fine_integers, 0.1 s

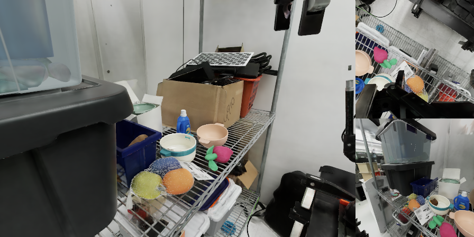R 424 20 377, -1 -17 -99, -58 81 -13, 84. Camera 344 340 360, 65 -67 -37, -72 -69 -1
42418,2036,37679,9319,-29311,2447,8440

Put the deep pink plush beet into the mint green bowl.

45284,-810,34843,11998,-28426,2288,8440
